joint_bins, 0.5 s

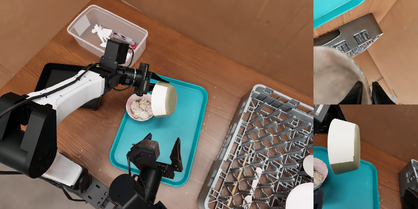R joints 76 90 45 14 60 5, 241 79 212, 95 23 -22, 30 -89 36, 80. L joints 12 96 57 -8 59 -101, 405 179 183, 50 -78 -38, 81 27 51, 8. Camera 133 27 773, 31 21 -93, 55 -84 -1

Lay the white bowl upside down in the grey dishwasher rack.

121 143 137 142 122 119 230 123 130 130 132 127 125 7
